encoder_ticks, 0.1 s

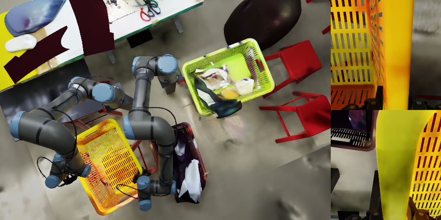R joints 65 -149 -60 -88 77 -26, -537 252 655, 47 3 -88, -8 100 0, 30. L joints 50 -124 -111 -43 83 -44, -290 671 656, 17 2 -99, -8 100 1, 31. Camera -306 -86 2086, 6 0 -100, -41 -91 -3
2793,357,1360,1050,2925,1755,30,2612,635,780,1562,2988,1544,31

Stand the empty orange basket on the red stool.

2801,337,1398,1030,2929,1764,0,2627,626,796,1552,2990,1560,0
